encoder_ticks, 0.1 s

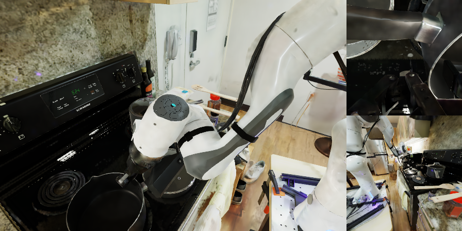R joints 8 10 11 -128 -34 159 59, 605 205 147, 44 -2 -90, 16 99 5, 37. Camera 329 504 652, 32 -76 -57, -92 -39 0
2141,2160,2172,596,1666,3861,2715,37

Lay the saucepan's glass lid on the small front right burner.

2140,2166,2173,590,1670,3856,2711,52
